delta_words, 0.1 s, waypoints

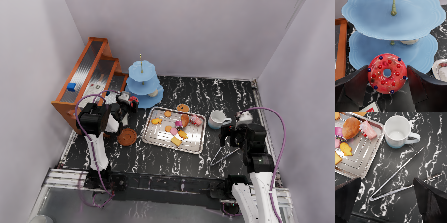R 308 766 392, -12 53 84, 99 0 15, 91. L -192 897 676, 34 9 94, 94 0 -34, 69. Camera 973, 2 83 56, 100 -2 0

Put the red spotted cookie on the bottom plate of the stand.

R right 0 tipaway 0 open 1 L right 9 down 8 away 23 tipnear 1 close 5
